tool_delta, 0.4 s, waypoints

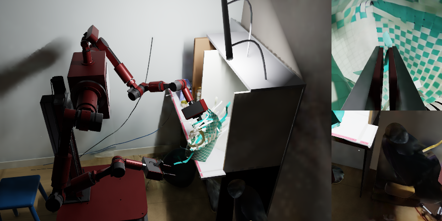R 25 1177 1149, 91 39 13, 24 -27 -93, 92. L 227 1158 1532, 44 72 -54, 68 -66 -33, 4. Camera 1291, 0 56 83, 100 0 0

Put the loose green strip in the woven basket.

R502498500500500500500 L498499514504493500496
